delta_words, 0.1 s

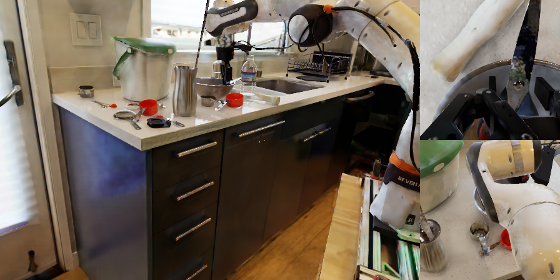R 88 213 1253, 14 99 8, 17 6 -98, 47. Camera 273, 2 35 94, 100 -7 0

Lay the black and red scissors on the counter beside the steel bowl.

R right 2 tipaway 0 open 1
